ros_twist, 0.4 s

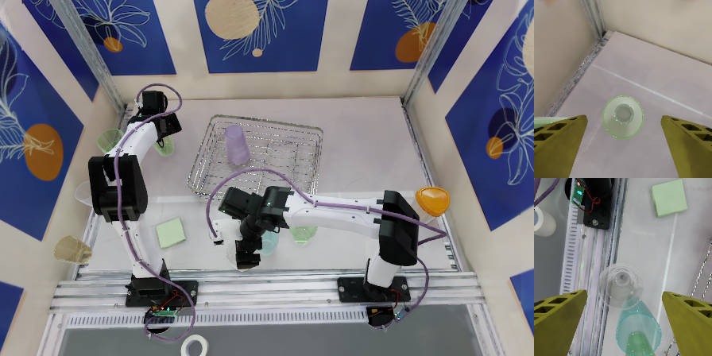R 98 76 136, -5 40 -91, 99 13 0, 93. L 515 367 129, 59 31 -75, 44 -90 -2, 92. Camera -191 -7 950, 52 0 -85, -2 -100 -1

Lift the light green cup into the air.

right_twist: {linear: {x: 0.001, y: 0.000, z: 0.001}, angular: {x: 0.00, y: 0.00, z: 0.00}}
right_gripper: {position: 0.093}
left_twist: {linear: {x: -0.005, y: -0.002, z: -0.020}, angular: {x: 0.00, y: 0.04, z: -0.01}}
left_gripper: {position: 0.093}
